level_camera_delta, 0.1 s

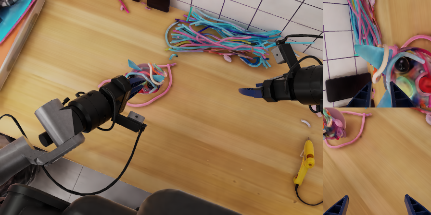R 240 960 290, -56 80 23, 81 47 35, 62. L -61 1010 321, 63 54 55, -29 83 -48, 20. Camera 1164, 0 97 24, 100 0 0

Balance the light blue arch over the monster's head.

R500500500500500500501 L493491494500500500505
